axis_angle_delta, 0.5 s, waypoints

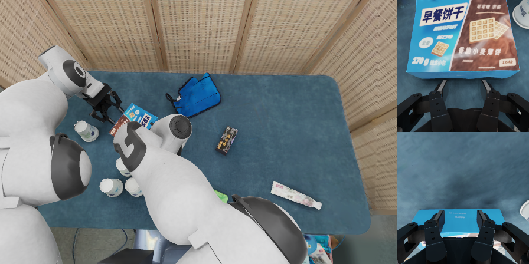R 538 197 42, 20 45 -87, -91 42 1, 50. L 616 358 39, -24 -43 -87, -89 45 3, 50. Camera 251 -3 873, 36 1 -93, 8 -100 2

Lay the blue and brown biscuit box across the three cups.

right position: 0.8 1.2 -0.2; rotation: 0.16 -0.55 -0.82 2.0; gripper: 5.0
left position: -0.6 -1.3 -0.1; rotation: -0.54 -0.67 0.52 1.5; gripper: 5.0
